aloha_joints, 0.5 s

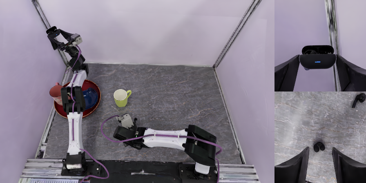R joints 72 107 68 -27 25 39, 164 60 47, 50 24 -83, 47 -88 3, 44. L joints 6 156 135 82 -27 49, 619 477 375, 38 51 77, 86 -49 -11, 68. Camera -101 24 939, 54 0 -84, 2 -100 1
[0.112, 2.724, 2.356, 1.423, -0.479, 0.851, 0.82, 1.254, 1.863, 1.185, -0.477, 0.438, 0.677, 0.53]

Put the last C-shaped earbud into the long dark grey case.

[0.112, 2.724, 2.356, 1.422, -0.479, 0.851, 0.54, 1.146, 2.096, 1.543, -0.850, 0.176, 0.738, 0.54]
